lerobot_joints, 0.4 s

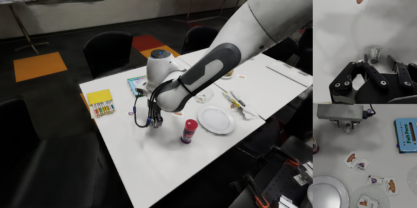R joints 15 47 7 -100 -8 146 -44, 602 238 21, -1 -1 -100, -93 36 1, 55. Camera 256 527 601, 54 -45 -71, -58 -81 7
{"j1.pos": 15.0, "j2.pos": 47.3, "j3.pos": 6.6, "j4.pos": -99.9, "j5.pos": -7.5, "j6.pos": 145.8, "j7.pos": -44.5, "grip.pos": 63}

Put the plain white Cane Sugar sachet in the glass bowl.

{"j1.pos": 15.1, "j2.pos": 50.0, "j3.pos": 6.5, "j4.pos": -98.0, "j5.pos": -7.8, "j6.pos": 147.1, "j7.pos": -44.9, "grip.pos": 53}
